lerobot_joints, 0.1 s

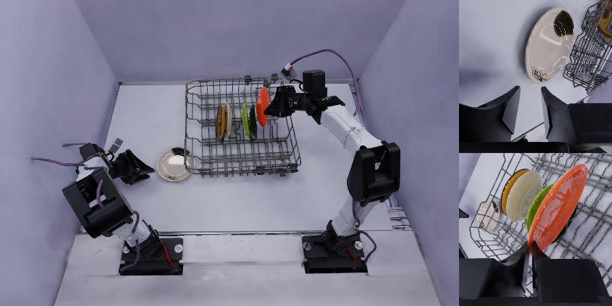R joints 12 100 83 -20 -36 8, 432 -97 206, 49 72 -49, 54 -70 -47, 5. L joints 35 87 45 -36 44 -2, 263 343 63, 52 -50 -70, 32 -64 70, 33. Camera -174 53 953, 50 -1 -87, -2 -100 0
{"right_j1.pos": 12.3, "right_j2.pos": 100.5, "right_j3.pos": 82.9, "right_j4.pos": -19.5, "right_j5.pos": -36.0, "right_j6.pos": 8.3, "right_grip.pos": 6, "left_j1.pos": 35.0, "left_j2.pos": 87.3, "left_j3.pos": 45.3, "left_j4.pos": -35.6, "left_j5.pos": 44.3, "left_j6.pos": -2.2, "left_grip.pos": 39}

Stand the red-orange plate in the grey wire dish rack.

{"right_j1.pos": 12.2, "right_j2.pos": 100.5, "right_j3.pos": 82.6, "right_j4.pos": -19.7, "right_j5.pos": -35.5, "right_j6.pos": 8.4, "right_grip.pos": 0, "left_j1.pos": 34.8, "left_j2.pos": 88.1, "left_j3.pos": 45.5, "left_j4.pos": -35.5, "left_j5.pos": 44.2, "left_j6.pos": -2.4, "left_grip.pos": 39}
